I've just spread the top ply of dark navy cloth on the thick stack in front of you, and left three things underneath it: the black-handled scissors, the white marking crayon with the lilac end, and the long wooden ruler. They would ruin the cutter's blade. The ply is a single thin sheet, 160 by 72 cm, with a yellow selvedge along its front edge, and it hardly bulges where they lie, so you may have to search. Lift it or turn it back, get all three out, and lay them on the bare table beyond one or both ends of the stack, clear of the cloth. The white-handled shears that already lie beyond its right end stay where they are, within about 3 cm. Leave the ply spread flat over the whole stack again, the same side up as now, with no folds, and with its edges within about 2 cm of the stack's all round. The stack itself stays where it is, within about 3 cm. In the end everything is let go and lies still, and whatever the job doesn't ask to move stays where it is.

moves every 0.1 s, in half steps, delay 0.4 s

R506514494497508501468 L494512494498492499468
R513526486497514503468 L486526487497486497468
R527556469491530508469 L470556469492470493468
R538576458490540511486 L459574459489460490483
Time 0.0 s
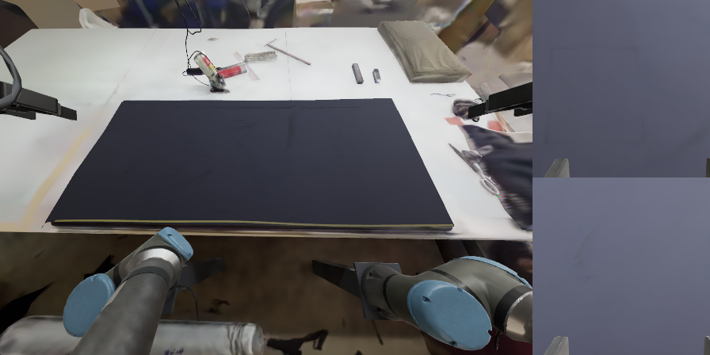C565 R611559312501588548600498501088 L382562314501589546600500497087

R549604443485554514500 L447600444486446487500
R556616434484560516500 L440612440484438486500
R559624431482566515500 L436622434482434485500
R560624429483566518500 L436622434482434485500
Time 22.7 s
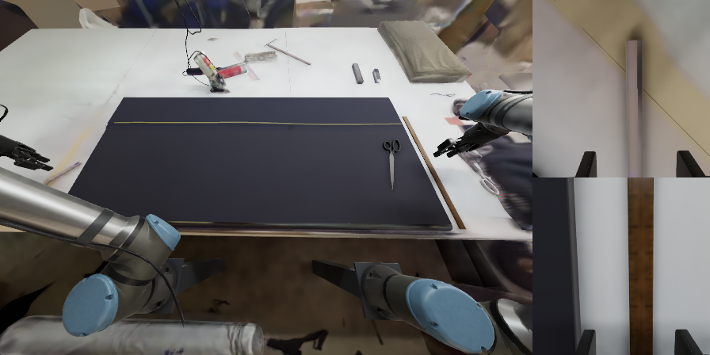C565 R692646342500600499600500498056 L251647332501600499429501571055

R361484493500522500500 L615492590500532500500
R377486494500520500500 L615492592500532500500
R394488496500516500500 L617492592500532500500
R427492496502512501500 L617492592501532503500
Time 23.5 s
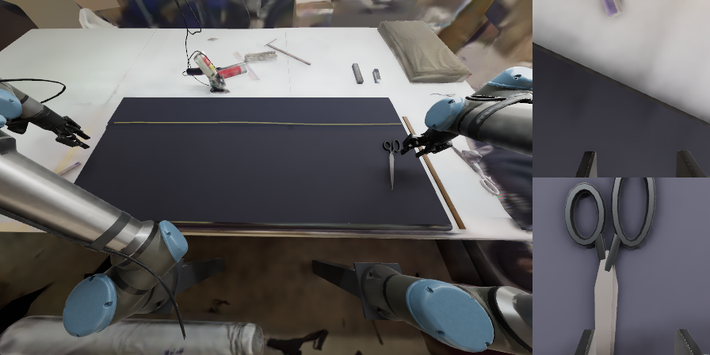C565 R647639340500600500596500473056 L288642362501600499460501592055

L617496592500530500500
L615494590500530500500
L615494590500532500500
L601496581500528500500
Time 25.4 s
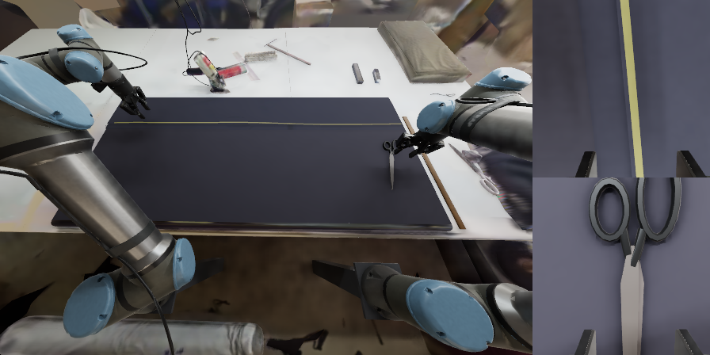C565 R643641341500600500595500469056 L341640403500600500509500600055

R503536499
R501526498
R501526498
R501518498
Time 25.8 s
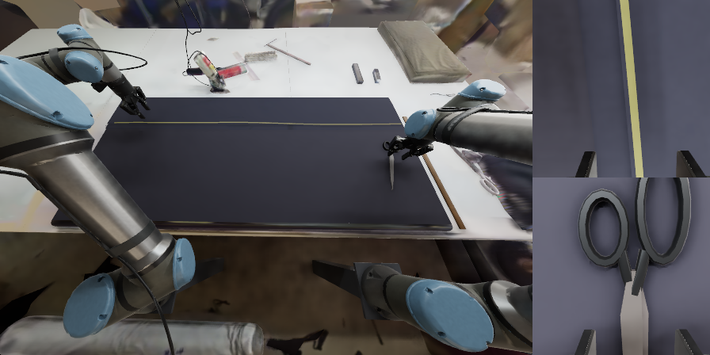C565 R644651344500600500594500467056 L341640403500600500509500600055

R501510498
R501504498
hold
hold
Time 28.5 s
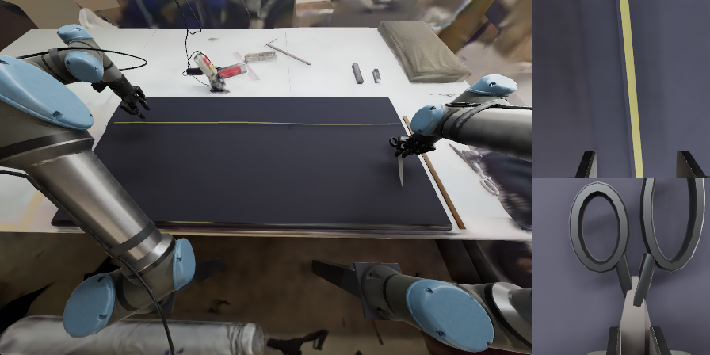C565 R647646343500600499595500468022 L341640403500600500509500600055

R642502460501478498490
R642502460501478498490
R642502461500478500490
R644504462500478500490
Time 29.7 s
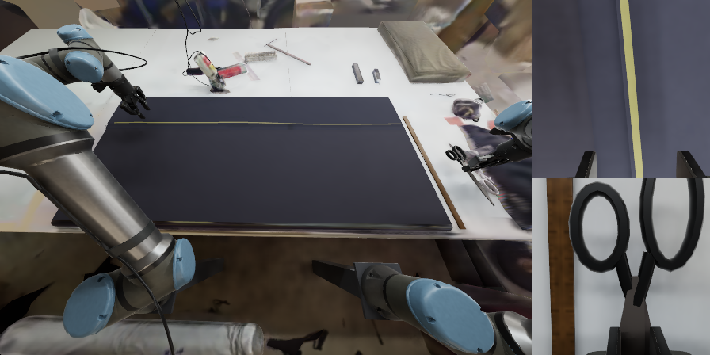C565 R712647324500600499600500503022 L341640403500600500509500600055

R499528502
R500526500
R500516500
R499506502
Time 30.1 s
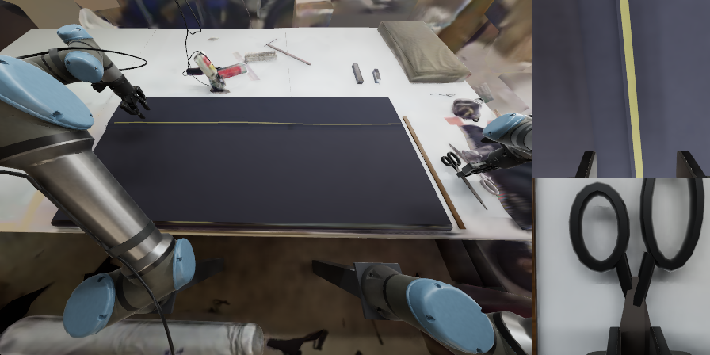C565 R716657323499600500600501505022 L341640403500600500509500600055

R499500502
hold
R500500500500500500534
R500500500500500500534
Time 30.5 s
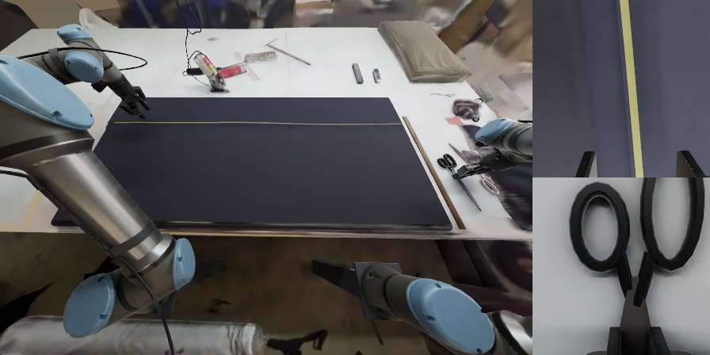C565 R716661323500600500600501505022 L341640403500600500509500600055

R500498500500500500534
R500498500500500500523
R500482500500500500511
R501466503
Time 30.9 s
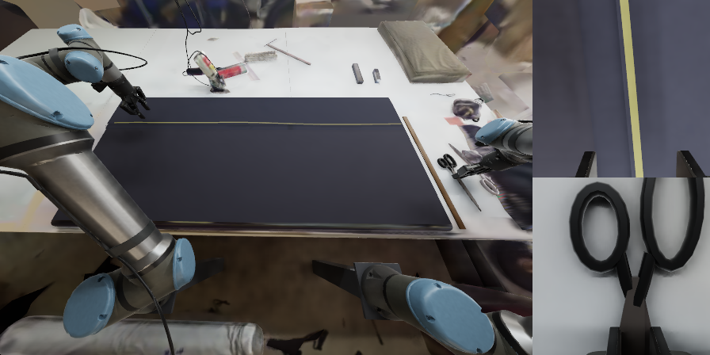C565 R716661323500600500600500505022 L341640403500600500509500600055

R501434504
R498414506
R489418515501506498500
R481436525501512498500
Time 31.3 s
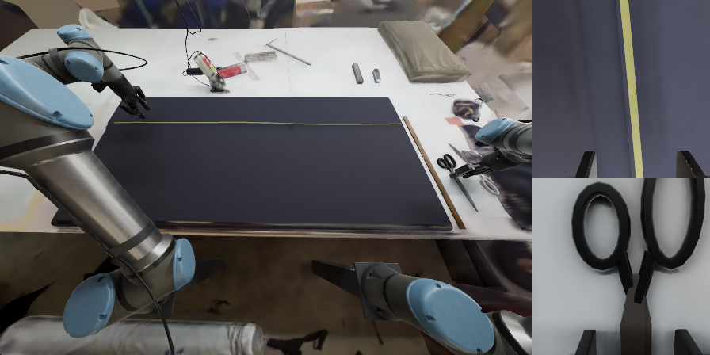C565 R716660323499600499600501505055 L341640403500600500509500600055

R459462554501530498500
R441474573502544501500
R419488601502560501500
R410492611500564500500
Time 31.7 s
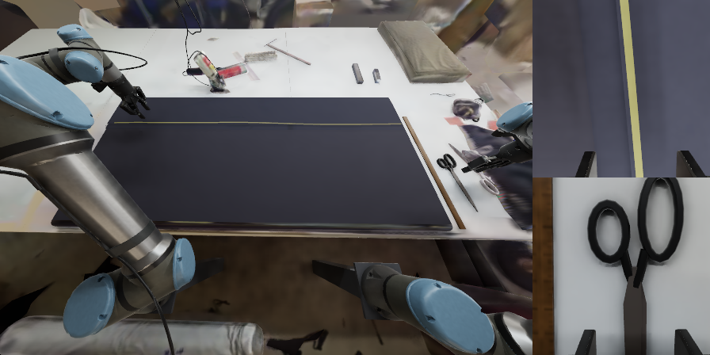C565 R715647325500600499600500503055 L341640403500600500509500600055

R402494621498568499500
R402494621500568500500
R402494621500570500500
R402496621500570500500
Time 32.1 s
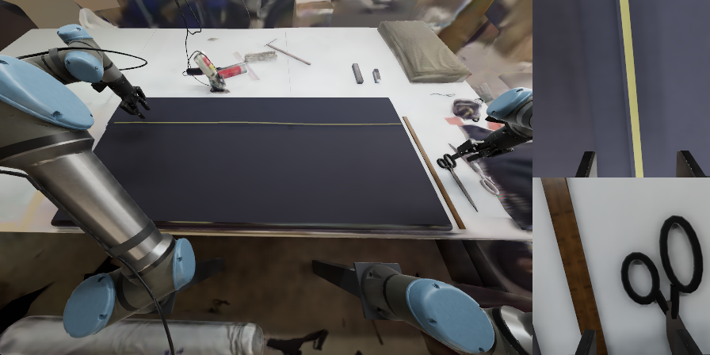C565 R703643339500600500597500474055 L341640403500600500509500600055

R402496621500570500500
R403496619500568500500
R403496619500568500500
R403496619500568500500
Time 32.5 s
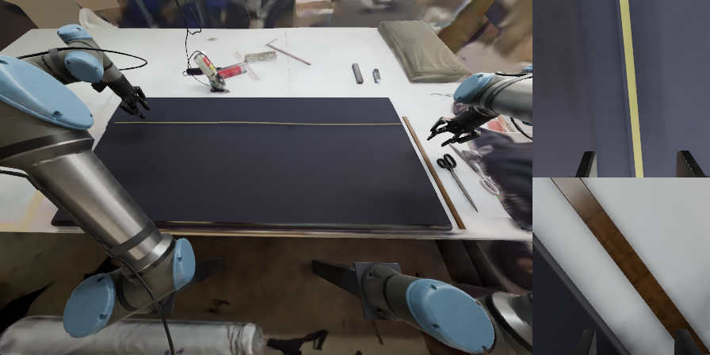C565 R688642358500600500580500440055 L341640403500600500509500600055

R413496608500562500500
R422496594500554500500
R447498564500538500500
R461500546500526500500
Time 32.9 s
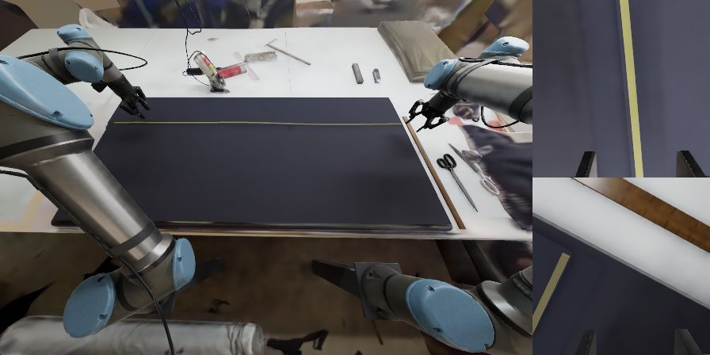C565 R668641383500600500542500409055 L341640403500600500509500600055

R485500520500512500500
R492500510
hold
hold
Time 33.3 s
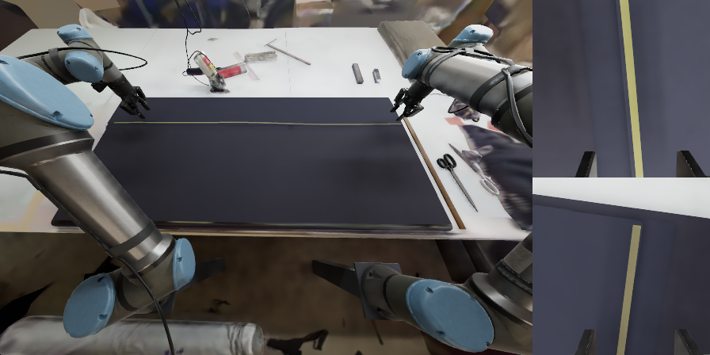C565 R655640398500600500511500401055 L341640403500600500509500600055

R499514497500506500500 L498512499500494500500
R497526497500512500500 L496526499500488500500
R497548495500514500500 L496548499500486500500
R497558497500512500500 L496562499500488500500
R497552497500508500500 L498556499500494500500
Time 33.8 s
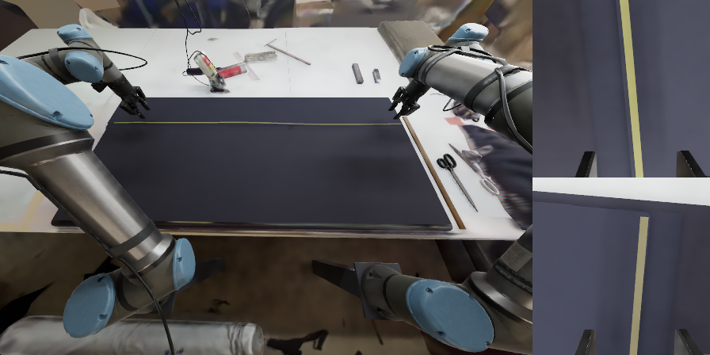C565 R654640400500600500508500400055 L341640403500600500509500600055

R498538499 L498542499
R498528499 L498528499
R500526500 L498526499
R500516500 L499516497
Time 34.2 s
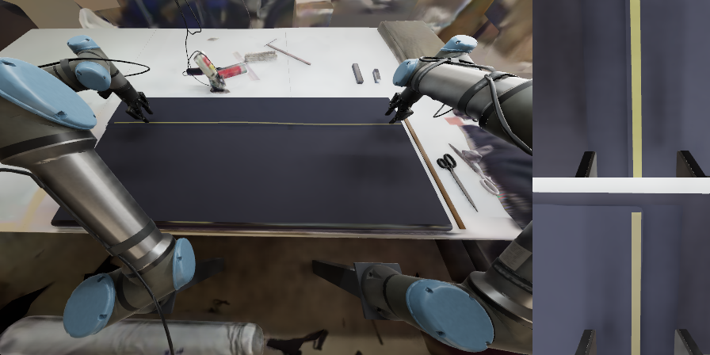C565 R653647400500600500500500400055 L341647403500600500502500600055

R500508500 L499508497
hold
hold
hold
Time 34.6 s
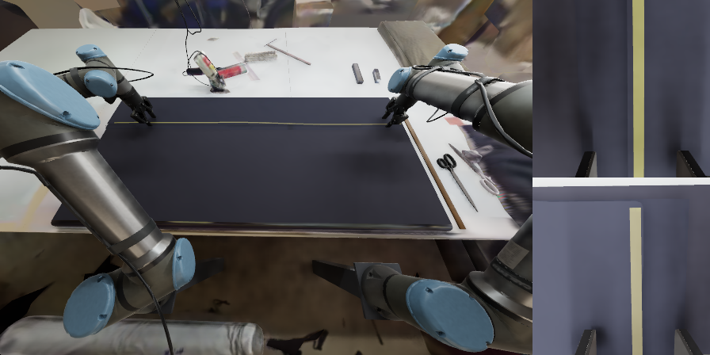C565 R653653399500600500499500400055 L341653404500600500501500600055

R500502500500498500460 L500498500500500500460
R500500500500498500460 L500498500500500500460
R500500500500500500460 L500500500500500500460
R500500500500500500463 L500500500500500500460
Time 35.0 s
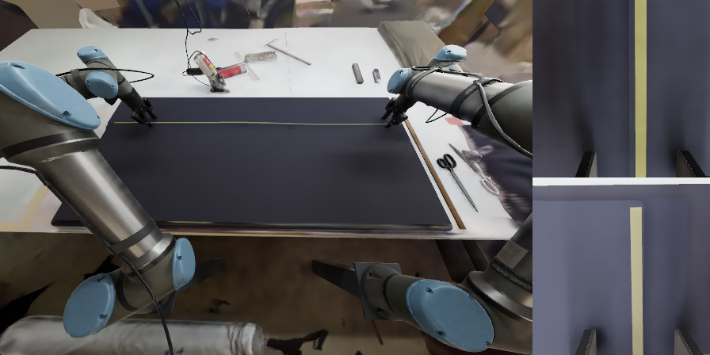C565 R653654399500600500499500400055 L341654403500600500501500600055

R500500500500500500478 L500500500500500500476
R500500500500500500489 L500500500500500500485
R500500500500500500492 L500500500500500500492
R500500500500500500492 L500500500500500500492
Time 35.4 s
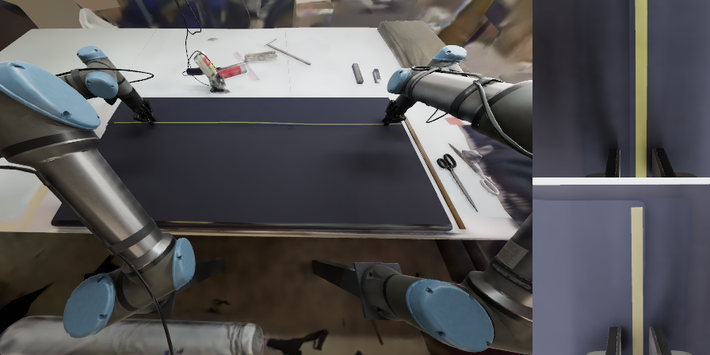C565 R653654399500600500499500400017 L341654403500600500501500600020

R500500500500500500492 L500500500500500500492
hold
R503486503 L501484504
R506472506 L504468508502500501492
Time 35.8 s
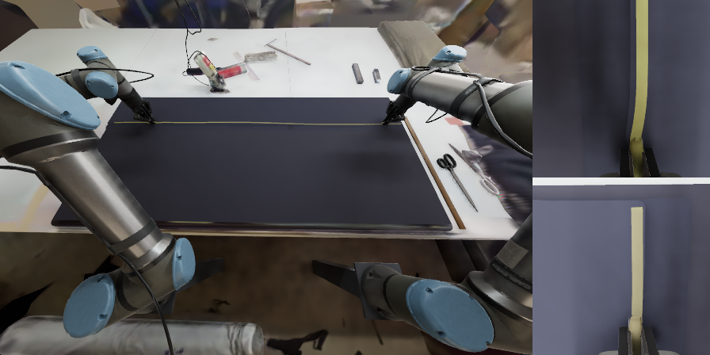C565 R653654399500600500499500400009 L341654403500600500501500600009

R509436516504500499492 L505432516506500502492
R511410523507500498492 L507406523508498501492
R508376539514500496492 L504376539514498503492
R505362546516500495492 L500362549516500503492
R503354565523500493492 L498356567523500508492
